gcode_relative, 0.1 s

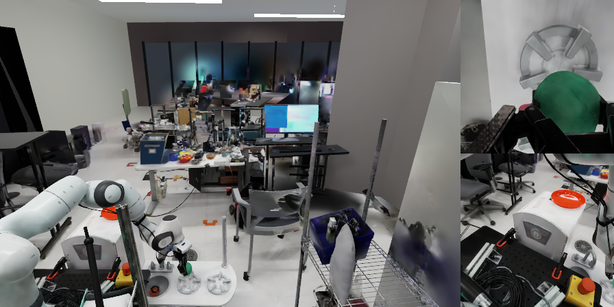R 501 -402 -265, -1 -19 -98, 99 13 -3, 55. Camera -531 -693 799, 94 4 -34, 5 -100 0

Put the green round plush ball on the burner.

G91 G1 X0.0 Y-1.0 Z-6.0 A-0.2 B0.0 C0.0 S14.7
